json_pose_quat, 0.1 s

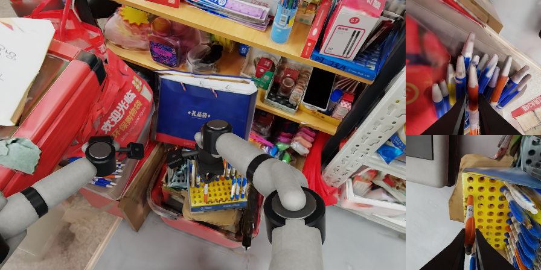R 461 -110 71, -32 2 -95, 94 13 -32, 10. L 502 189 48, 1 19 -98, -98 -18 -5, 14. Camera 101 -82 970, 49 -1 -87, 1 -100 2
{"right": {"position": [0.461, -0.110, 0.071], "rotation": [0.127, -0.650, -0.742, 0.101], "gripper": 0.010}, "left": {"position": [0.502, 0.189, 0.048], "rotation": [0.075, -0.768, 0.634, 0.055], "gripper": 0.014}}

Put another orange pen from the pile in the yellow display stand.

{"right": {"position": [0.459, -0.110, 0.067], "rotation": [0.127, -0.648, -0.744, 0.102], "gripper": 0.004}, "left": {"position": [0.503, 0.189, 0.047], "rotation": [0.076, -0.767, 0.634, 0.055], "gripper": 0.008}}
